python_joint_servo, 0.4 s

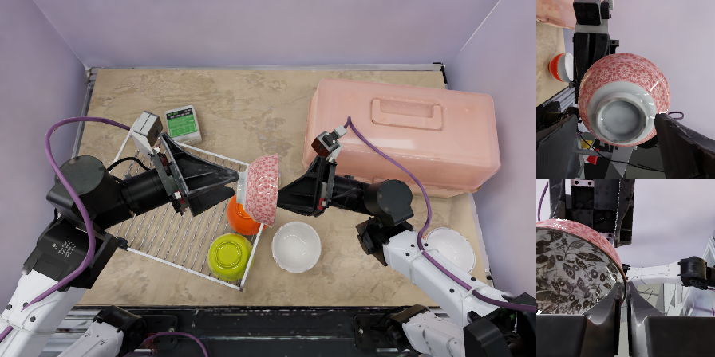R joints 25 81 36 61 -53 102, 241 -22 308, 20 97 16, 4 15 -99, 4. L joints -23 61 58 -7 38 -80, 248 54 370, 46 -87 -15, 2 -16 99, 72. Camera 79 -16 847, 34 1 -94, 0 -100 -1
right.servo_j([0.436, 1.410, 0.630, 1.062, -0.927, 1.774])
right.gripper.move(0.004)
left.servo_j([-0.399, 1.064, 1.014, -0.116, 0.668, -1.400])
left.gripper.move(0.072)

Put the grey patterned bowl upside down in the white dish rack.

right.gripper.move(0.000)
left.servo_j([-0.401, 1.064, 1.015, -0.118, 0.678, -1.403])
